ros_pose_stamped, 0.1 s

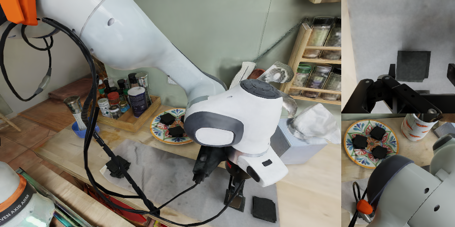R 340 -535 36, 1 0 -100, 99 12 1, 76. Camera 34 -536 524, 68 44 -58, 49 -87 -7
pose: {position: {x: 0.3402, y: -0.5348, z: 0.0356}, orientation: {x: 0.664, y: 0.748, z: 0.002, w: 0.004}}
gripper: {position: 0.0760}

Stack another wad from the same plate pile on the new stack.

pose: {position: {x: 0.3724, y: -0.4747, z: 0.0684}, orientation: {x: 0.616, y: 0.787, z: -0.003, w: -0.006}}
